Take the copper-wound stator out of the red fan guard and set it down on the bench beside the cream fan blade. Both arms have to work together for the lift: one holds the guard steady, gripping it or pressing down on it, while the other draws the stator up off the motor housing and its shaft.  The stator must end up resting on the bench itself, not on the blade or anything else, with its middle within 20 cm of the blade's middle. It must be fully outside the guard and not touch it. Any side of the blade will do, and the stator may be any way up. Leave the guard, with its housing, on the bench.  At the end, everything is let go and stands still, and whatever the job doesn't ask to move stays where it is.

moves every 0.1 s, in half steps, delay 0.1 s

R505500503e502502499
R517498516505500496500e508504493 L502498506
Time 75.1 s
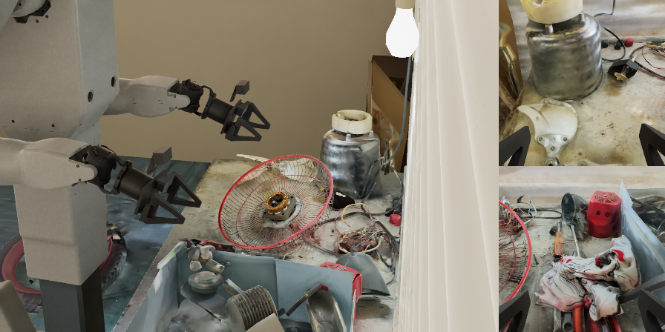C523 R468691621589534470469497405089e320682676 L508694743590537475472502404089e354683783

R534496529510500491500e517508486 L501500504
R551494545513500488500e528514481
R564490553515500487500e538518474
R573490559519502486500e544520468
R575494567521502487500e550520464
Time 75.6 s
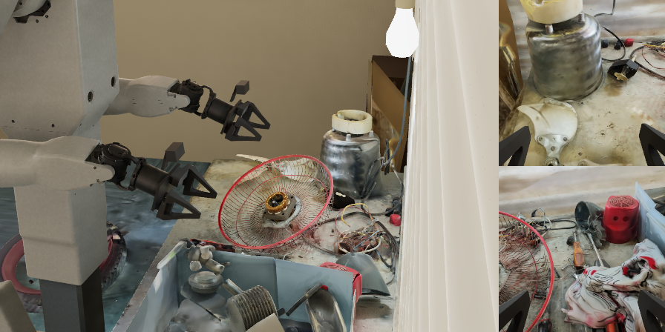C523 R479690632591530472467513406089e325685673 L508694743590537475472502404089e354683783

R575500573524502489500e553520461
R570504577525502492500e555518460
R564510579524502497500e556516458
R556518579521502502500e556514458
R548524575520500504500e554512458
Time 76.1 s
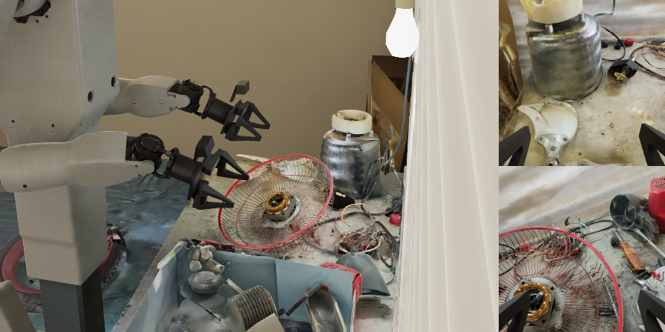C523 R495692652592531476465536413089e337689665 L508694743590537475472502404089e354683783

R538528570519502507500e550510459
R528532563516502510500e547506463
R519532557512500511500e540504467
R513530544509500510500e533504471
R507524529505502509500e526502477
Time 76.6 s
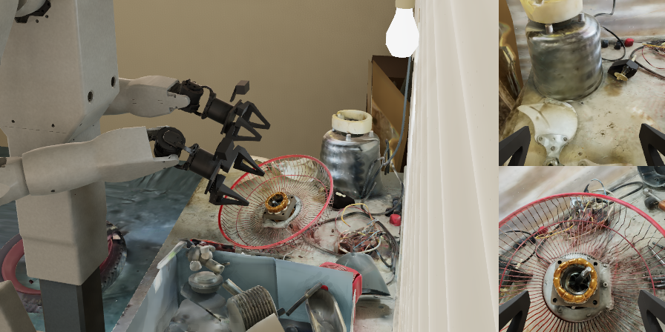C523 R502700668589542480461546420089e347691658 L508694743590537475472502404089e354683783

R503516518502500506500e516500485
R502508506e508500491
R500504500
R498506501
R499504502
R497504503
R499504502
R499504502
hold
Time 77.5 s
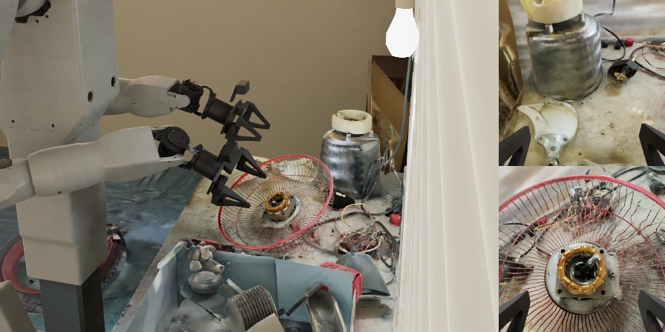C523 R502702670588544481459546421089e350691655 L508694743590537475472502404089e354683783

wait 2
L503498497e504502501
L507494488498502501500e513504502
L515492473496502501500e525510505
L522486456495504504500e540514507
L528478441495508504500e555518510
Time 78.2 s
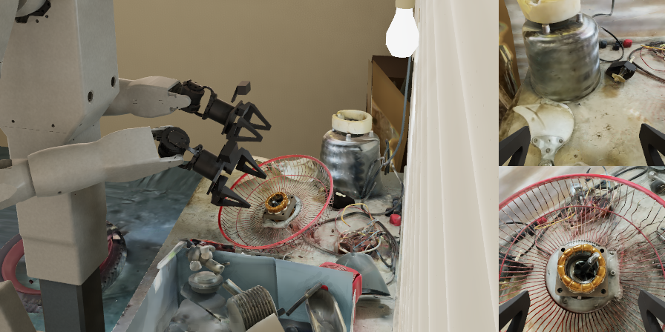C523 R502702670588544481460546421089e350691655 L509694738588538473471499404089e358684784

L532472440496508501500e565520514
L531472432497510503500e572518516
L530474426499512504500e578518516
L530472428501512504500e584516516
L527470431503512503500e586514515
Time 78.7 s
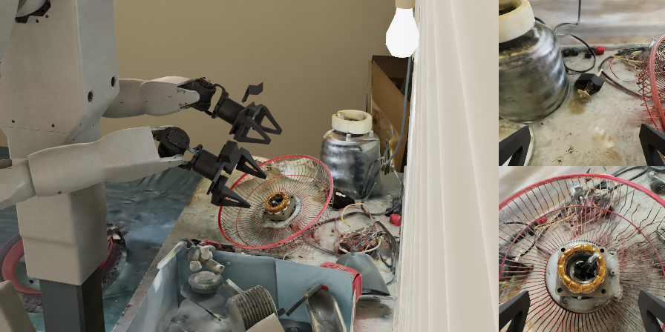C523 R502702670588544481460546421089e350691655 L515688721584541464463495407089e374688787

L523474432504512505500e584510516
L519476438506512505500e584506516
L517478445507512504500e580502515
L514482456509512503500e572500516
L512484465509510501500e562498512
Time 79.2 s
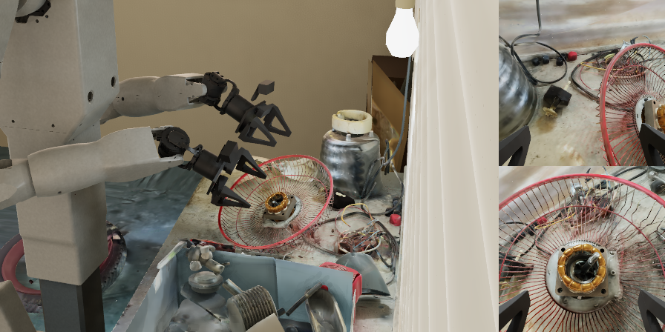C523 R502702670588544481460546421089e350691655 L518684705578547458454497411089e391690790

L511488474509506501500e552498511
L507492481507504502500e540498509
L505494488e525498505
L503496497e511498503
hold
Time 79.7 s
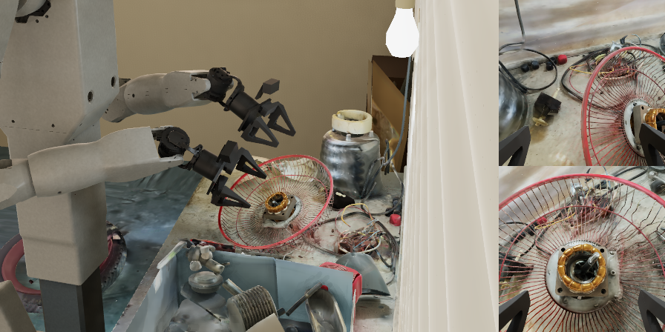C523 R502702670588544481460546421089e350691655 L520682701576549457451500413089e400690791

hold
hold
hold
hold
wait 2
R516510499 L513516494502502499460
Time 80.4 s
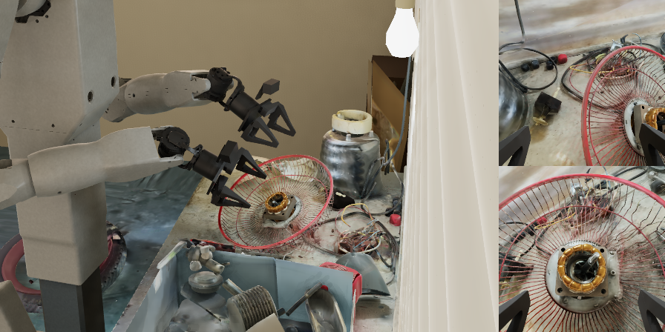C523 R502702670588544481460546421089e351691655 L520682701576549457451500413089e401689791

R534522496 L525532486502502499460
R544526495 L533540484501500498461
R542520500e535506531 L529532487501500498481e531496505
R535512504e528504535 L521524487e530494510
R523508506 L517514495
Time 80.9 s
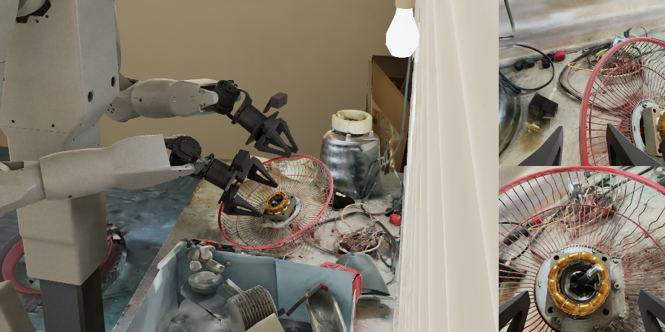C523 R510708668588544480459546421089e356692656 L524691696575550456449501414035e405689791

R518510505 L516508497
R517508501 L511508496
R517508501501500502500 L509506495
R516506504 L507504496e516494512
R514504504 L507502496e519494515
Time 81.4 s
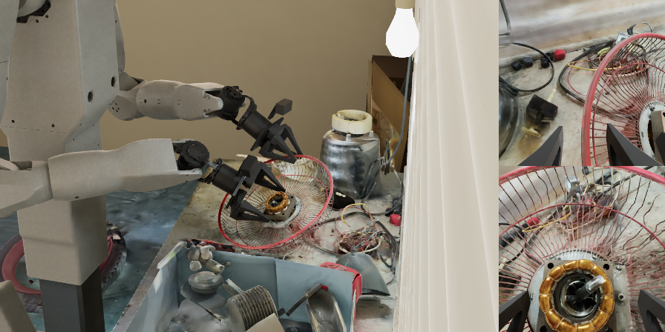C523 R514710668587545480459545421089e360692659 L527693696575550457450501413035e408689792

R511504503 L506500500
R513506502e510500518 L506498505
R509504503e508500519 L503496503
R506500505502502499460 L502496501499498498465
R502498506500500500460 L502498501499498498465e507496508
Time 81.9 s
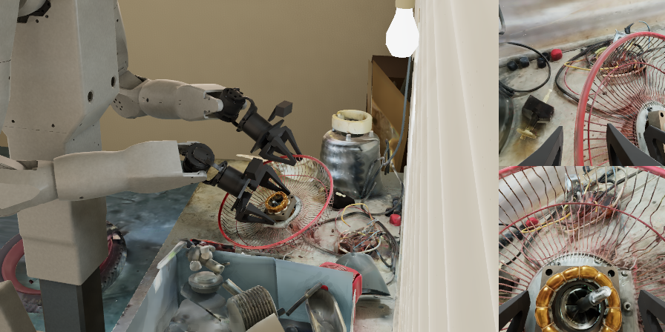C523 R516712668587545480459546421075e362692661 L527694696575550457449502414021e410688794

R499498504500500500460 L500498500500500500479e507496508
R498500501500500500460 L500498500500502500495
R500500500500500500460 L500500500500500500495
R500500500500500500460 L498500499500500500495
hold
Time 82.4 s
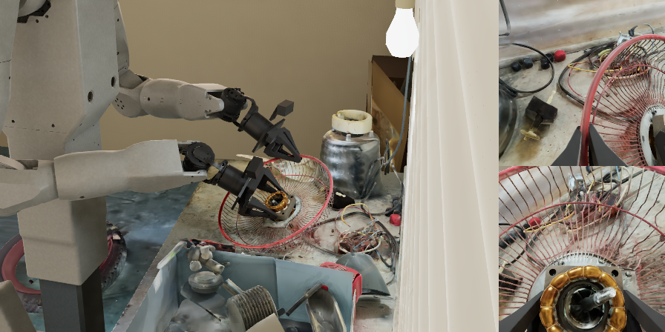C523 R516711669587545481459546421062e361692661 L528694696576550457450501413006e411688795

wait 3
R499490496
R496482495
R490474486
R486462483
R483446478
R479442471
R476434463
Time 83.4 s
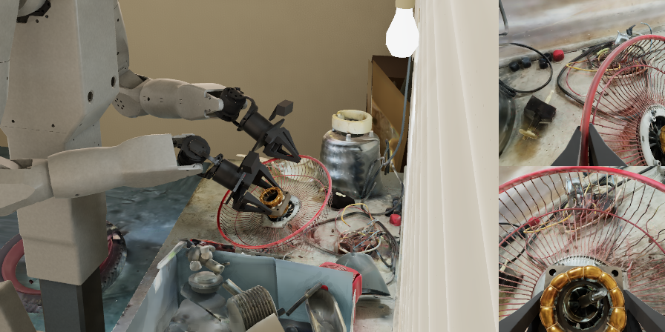C523 R512705666586547481458545421062e358692661 L527694696575550457450501414006e411688795

R475434466e479498500
R480440475e481500508
R482446482
R493462498
R499476504
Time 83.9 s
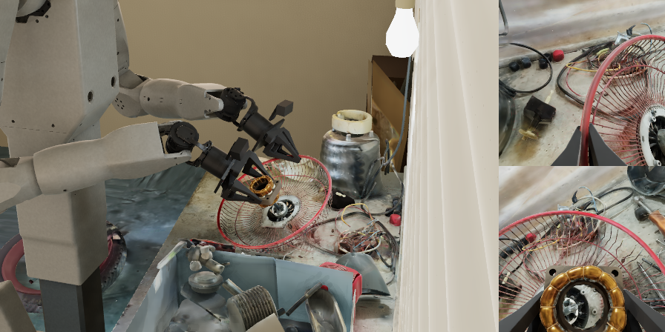C523 R506695658586547480458544421062e354692659 L527694696575550457450501414006e411688795

R503486503
R504488505
R504488505
R502488501
R502490501
R502492501
R502496501
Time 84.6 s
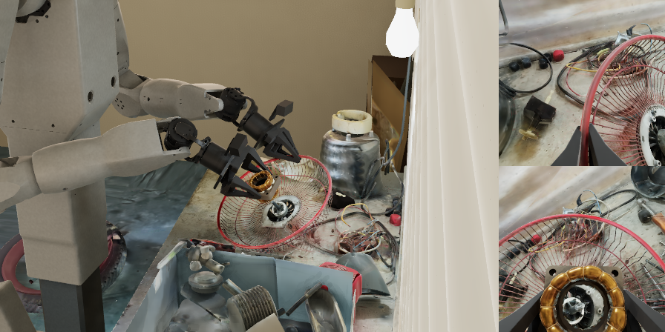C523 R507694658587546480458545421062e354692659 L527694696575550457450501413006e411688795

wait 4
R492496509498496501490 L500500500500500500540
R485494519496490501490 L499500498500500500540
R473492535491482505490 L492476502500500500536
R463496543488478508490 L487450506500500500516
R456494547485474507490e465494475 L479442525500500500505e504490534
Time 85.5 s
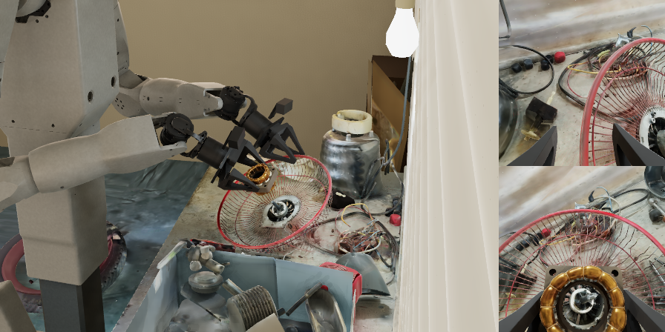C523 R503691665588547488466541415062e352691656 L527689696576549457450502413048e411687796

R454490548485472507490e466492471 L477452547e499484557
R462494539489478505490 L481472548502500499500
R466496538489478505490 L483490560502496499500
R463496543487476506490 L475498562500496500500
R466494538487478506490 L471502557e480474571
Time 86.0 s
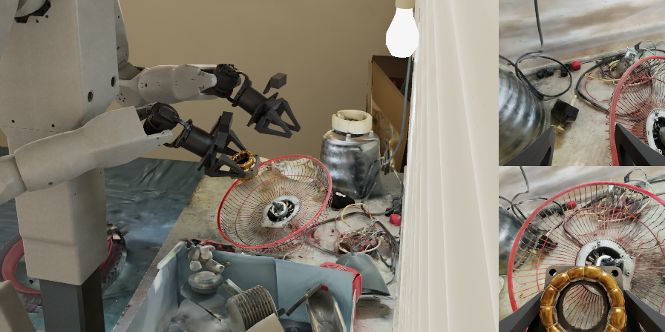C523 R494688677587549503485531406062e347690649 L524679709579546459453502411049e409684807

R469496543487478506490 L472504559502498499500e483466581
R472500551487476506490 L479502573
R477498547489478504490e511492453 L481498562501498498500
R481500548489478504490e522490447 L474506560500498500500
R483506547485476505490 L471508561499498502500
